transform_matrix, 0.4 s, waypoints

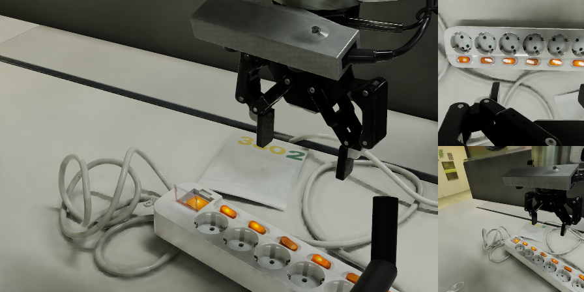R 553 -219 155, 0 0 -100, 16 99 0, 88. Camera 48 -401 503, 74 41 -53, 48 -88 0
matrix: -0.987 0.163 -0.004 0.553 0.163 0.987 0.001 -0.219 0.004 0.000 -1.000 0.155; gripper: 0.088

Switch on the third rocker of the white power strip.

matrix: -0.986 0.166 -0.005 0.555 0.166 0.986 -0.001 -0.220 0.005 -0.002 -1.000 0.152
